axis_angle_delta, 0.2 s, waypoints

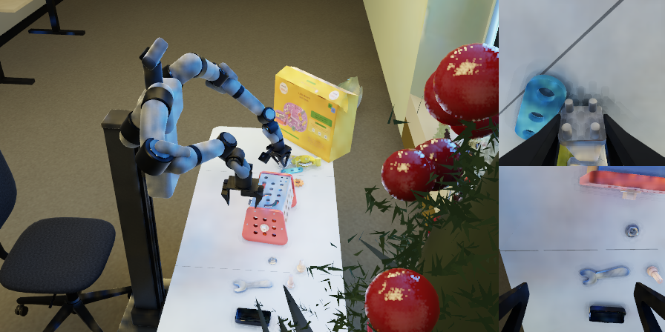R 304 -163 245, -5 5 -100, 100 1 -5, 89. L 404 418 29, 19 8 -98, -75 66 -9, 35. Camera 500 -1527 1342, -10 82 -56, 99 12 0

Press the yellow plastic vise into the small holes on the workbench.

right position: 0.0 1.2 1.0; rotation: 0.62 0.76 -0.21 9.4
left position: -0.3 -0.5 3.4; rotation: -0.40 -0.41 -0.82 1.5; gripper: 0.0
